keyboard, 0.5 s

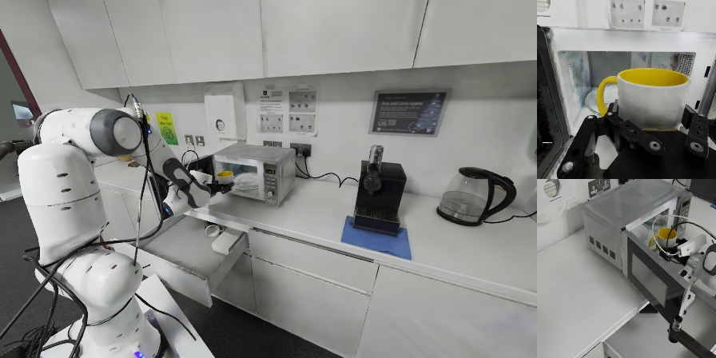R -235 452 973, 55 5 84, 84 0 -55, 82. Camera 594, -2 41 91, 100 4 0

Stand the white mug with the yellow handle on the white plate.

> d29 f5 w61 x40
